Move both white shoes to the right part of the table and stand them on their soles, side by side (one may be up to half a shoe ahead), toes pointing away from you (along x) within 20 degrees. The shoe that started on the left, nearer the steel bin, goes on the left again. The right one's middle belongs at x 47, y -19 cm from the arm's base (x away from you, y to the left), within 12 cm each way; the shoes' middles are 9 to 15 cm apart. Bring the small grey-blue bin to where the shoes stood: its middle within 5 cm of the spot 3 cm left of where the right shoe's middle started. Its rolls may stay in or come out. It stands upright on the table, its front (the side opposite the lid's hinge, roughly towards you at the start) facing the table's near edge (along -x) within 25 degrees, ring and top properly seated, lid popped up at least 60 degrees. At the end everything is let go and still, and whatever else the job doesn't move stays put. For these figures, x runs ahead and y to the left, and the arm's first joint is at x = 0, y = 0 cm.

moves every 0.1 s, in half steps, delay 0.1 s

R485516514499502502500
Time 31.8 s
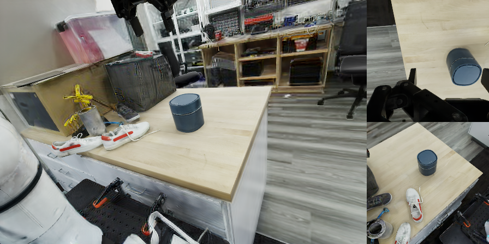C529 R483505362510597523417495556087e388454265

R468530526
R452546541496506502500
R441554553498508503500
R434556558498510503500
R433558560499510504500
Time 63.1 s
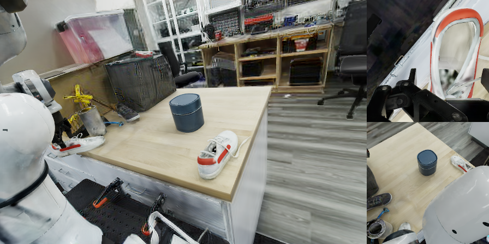C529 R337598429501600498483502599087e396460359

R488538519
R488536519
R487536520
R487536520
R487532520
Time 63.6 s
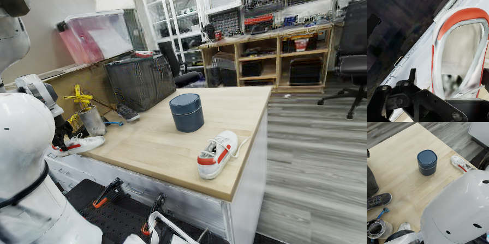C529 R337602429501600498483502599087e395462360

R486528519
R487524518
R487522518
R488520516
R488520516
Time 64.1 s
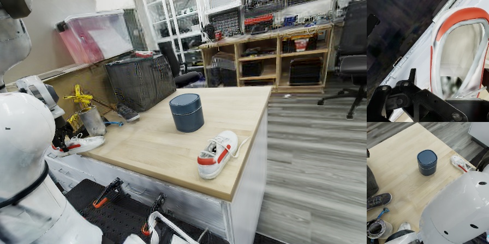C529 R337603430501600498484502599087e394463361

R488518516
R490512513
R494506511
R498498506
R500496503
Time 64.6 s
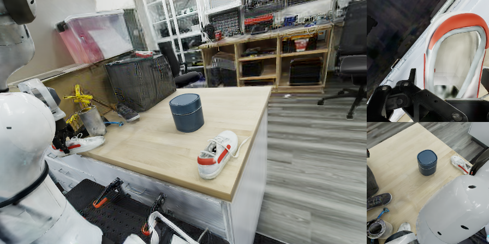C529 R335606431500600499484501599087e394465363

R501494498
R502496497
R502496497
R502496497
R502496497
R502496497
R502496497
R502496497
R502496497
R502496497
R504498495
R504498495
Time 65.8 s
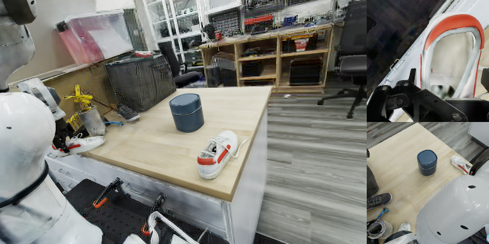C529 R335606432500600500484500599087e394465363

R504500495
R504500495
R504500495
R502500497
hold
hold
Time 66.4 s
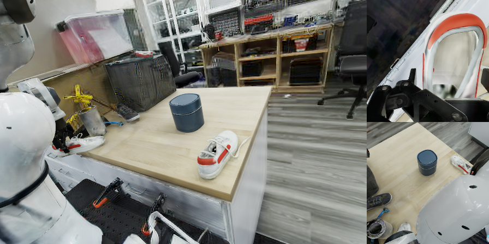C529 R335606432500600500484500599087e394465363

hold
hold
R500500500500500500460
R500500500500500500460
R500500500500500500460
R500500500500500500460
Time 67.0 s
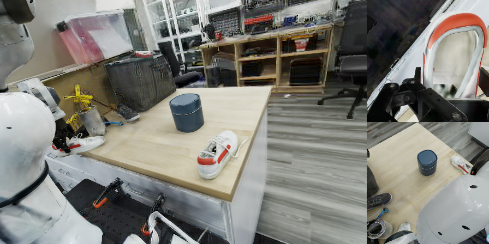C529 R335606432500600500484500599073e394465363

R500502500500500500460
R500502500500500500460
R500502500500500500460
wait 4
R503476500500498500490
R507450498500496500490
R534428488500488500490
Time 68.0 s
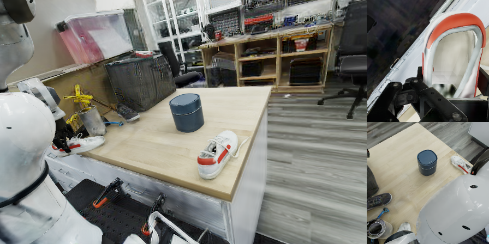C529 R336605432501600500484500599070e394464362

R561408478499480502490
R582420466498474503490
R595440459498474503490
R599462454498474503490
R569476461498480503490
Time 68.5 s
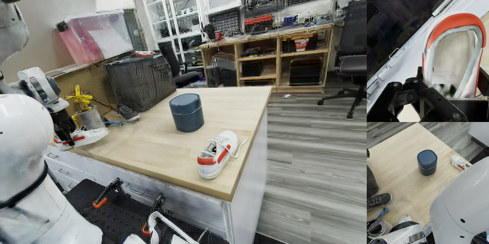C529 R348596429502600500474500597070e399456355

R561482465499480504490
R559482467501478506490
R569482467502474507490
R555480476502480507490
R561480475502480507490
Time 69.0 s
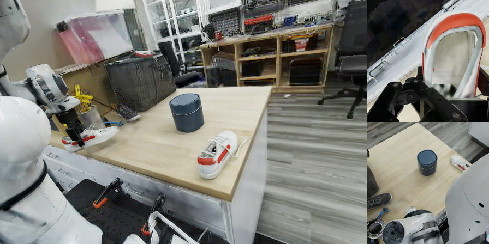C529 R362596422503600499463502593070e404451348

R563480475502478507490
R573480472502476507490
R556482479504480505490
R561480478504480505490
R562480477505478504490
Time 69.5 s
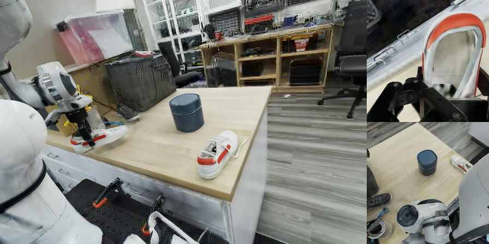C529 R376595417502600498454503589070e408448342

R573482475504476505490
R558482483505480504490
R562482481505480504490
R564482480505478504490
R577482477505476504490
